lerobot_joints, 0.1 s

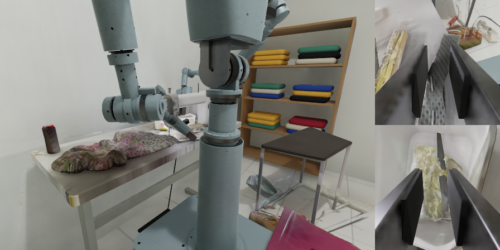R joints 145 -67 -116 -39 52 102 -79, 544 -375 75, -19 31 -93, 95 -18 -25, 22. L joints -92 -99 146 -80 -38 62 64, 256 -139 20, -24 -70 -67, -94 33 -1, 20. Camera -337 578 343, 63 -73 -26, -75 -66 0
{"right_j1.pos": 144.6, "right_j2.pos": -66.7, "right_j3.pos": -115.8, "right_j4.pos": -39.5, "right_j5.pos": 51.6, "right_j6.pos": 101.5, "right_j7.pos": -78.9, "right_grip.pos": 25, "left_j1.pos": -91.6, "left_j2.pos": -99.5, "left_j3.pos": 146.2, "left_j4.pos": -80.1, "left_j5.pos": -37.7, "left_j6.pos": 62.1, "left_j7.pos": 63.8, "left_grip.pos": 23}

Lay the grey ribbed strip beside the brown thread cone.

{"right_j1.pos": 145.1, "right_j2.pos": -65.4, "right_j3.pos": -114.3, "right_j4.pos": -44.7, "right_j5.pos": 52.3, "right_j6.pos": 106.1, "right_j7.pos": -76.0, "right_grip.pos": 24, "left_j1.pos": -85.7, "left_j2.pos": -98.2, "left_j3.pos": 147.6, "left_j4.pos": -86.4, "left_j5.pos": -30.5, "left_j6.pos": 60.1, "left_j7.pos": 57.2, "left_grip.pos": 0}
